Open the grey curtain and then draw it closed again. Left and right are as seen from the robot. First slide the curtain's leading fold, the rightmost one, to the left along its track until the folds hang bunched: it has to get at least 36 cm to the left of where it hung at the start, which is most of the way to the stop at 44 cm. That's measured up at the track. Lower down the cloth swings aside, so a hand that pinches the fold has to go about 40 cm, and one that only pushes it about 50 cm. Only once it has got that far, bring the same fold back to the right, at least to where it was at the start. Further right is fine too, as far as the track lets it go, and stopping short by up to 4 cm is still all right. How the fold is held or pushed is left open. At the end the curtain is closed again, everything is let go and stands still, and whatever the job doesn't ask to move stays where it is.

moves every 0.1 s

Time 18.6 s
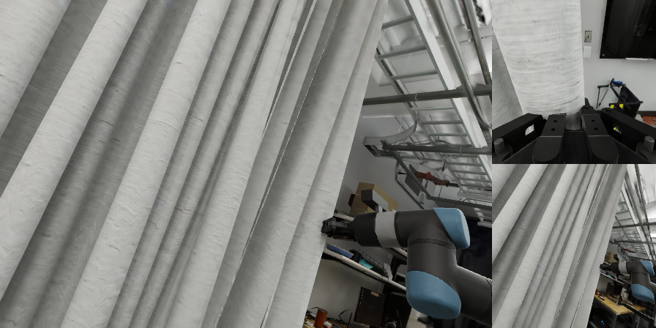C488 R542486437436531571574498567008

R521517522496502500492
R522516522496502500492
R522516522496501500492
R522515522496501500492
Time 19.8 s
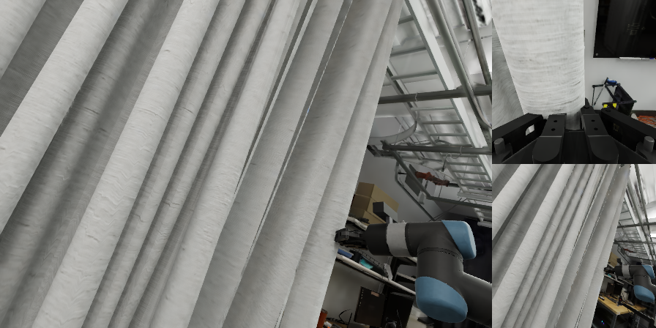C488 R554487449437531571574498567007

R523513522496501500493
R524513522496501500493
R524513522496501500493
R524513522496501500493
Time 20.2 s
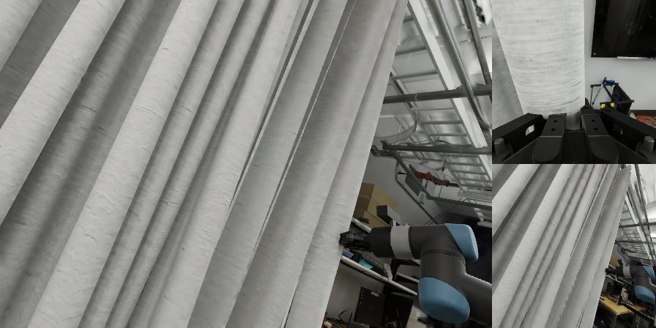C488 R559487453437532571574498567007

R522513521496501500493
R522513521496501500493
R522512521496501500493
R523512521496501500493
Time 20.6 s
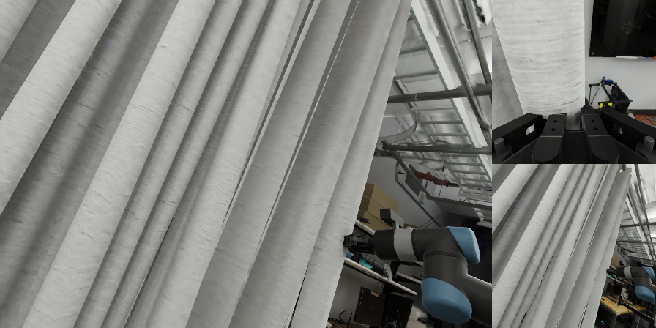C488 R563487456437532570574498567007

R524512521496501500493
R524512521497502500493
R524512521497502500493
R524512521497502500493
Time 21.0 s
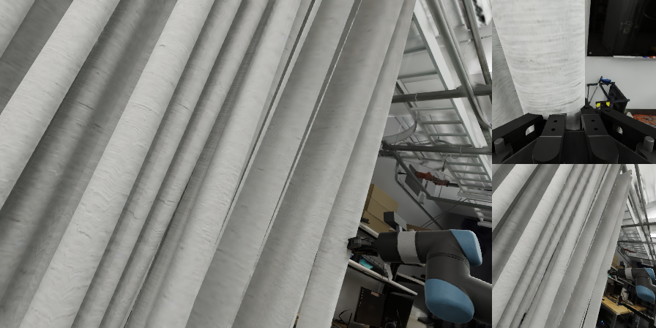C488 R567487460437532571574498567007

R522512520497501500493
R522512520497501500493
R523512520497501500493
R523512521496501501493
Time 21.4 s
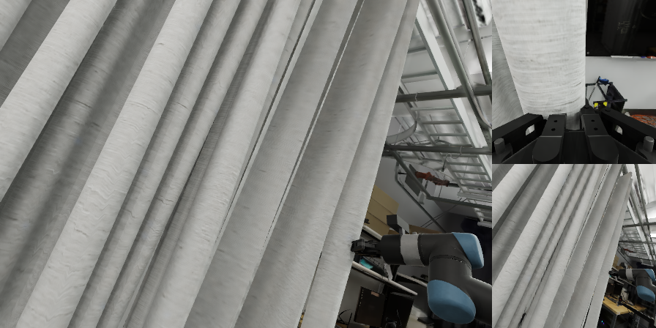C488 R571488464437532571574498567007

R524511521496501501493
R524511521496501501493
R524511521497501500493
R524511521497501500493
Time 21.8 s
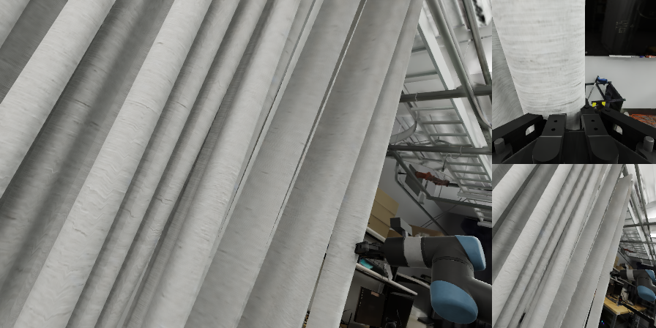C488 R576488468437533570574498567007

R523511520497501500493
R523511520497501500493
R523511520497501501493
R523511520497501501493
